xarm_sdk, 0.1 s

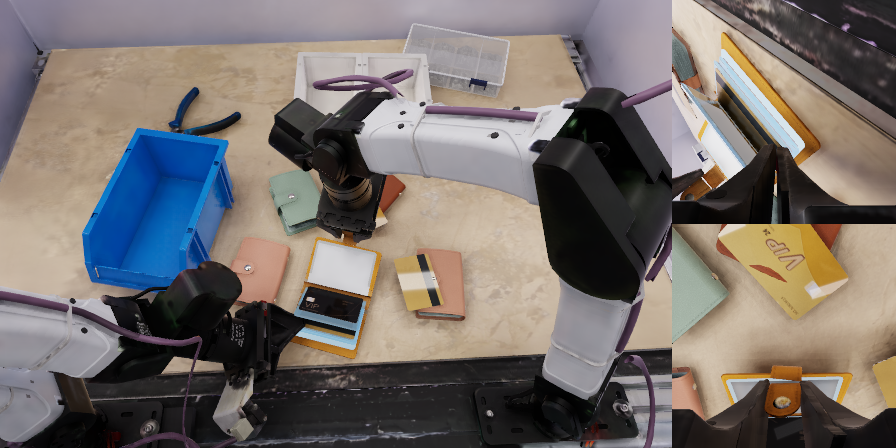R 258 -50 76, 34 -12 -93, -31 -95 1, 20. L 129 33 26, 4 -75 -66, -2 66 -75, 0. Camera -119 -15 702, 53 -2 -85, -4 -100 0
right.set_servo_cartesian([258.1, -49.6, 75.6, 179.2, -21.1, -17.6])
right.set_gripper_position(201)
left.set_servo_cartesian([128.8, 33.3, 25.7, -131.6, 0.8, -177.7])
left.set_gripper_position(0)

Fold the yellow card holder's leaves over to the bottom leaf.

right.set_servo_cartesian([257.2, -43.9, 44.9, 179.7, -15.6, -16.1])
right.set_gripper_position(161)
left.set_servo_cartesian([125.4, 33.7, 23.8, -132.6, -0.6, -177.9])
